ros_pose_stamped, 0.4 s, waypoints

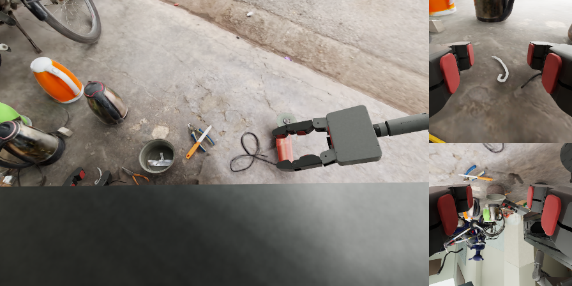R 426 -246 253, 1 85 -53, -100 2 1, 106. L 400 546 43, 91 -12 -40, -15 -99 -5, 106. Base. Camera 139 1 956, 41 -1 -91, -1 -100 0
right_pose: {position: {x: 0.4256, y: -0.2462, z: 0.2532}, orientation: {x: -0.612, y: 0.624, z: 0.342, w: 0.344}}
right_gripper: {position: 0.1060}
left_pose: {position: {x: 0.4003, y: 0.5456, z: 0.0430}, orientation: {x: 0.834, y: -0.075, z: 0.546, w: 0.021}}
left_gripper: {position: 0.1060}
base: {forward: 0.0000, left: 0.0000, turn_left: 0.000}

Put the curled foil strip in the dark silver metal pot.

right_pose: {position: {x: 0.4257, y: -0.2462, z: 0.2533}, orientation: {x: -0.612, y: 0.625, z: 0.341, w: 0.344}}
left_pose: {position: {x: 0.3951, y: 0.5425, z: 0.0396}, orientation: {x: 0.831, y: -0.098, z: 0.547, w: 0.036}}
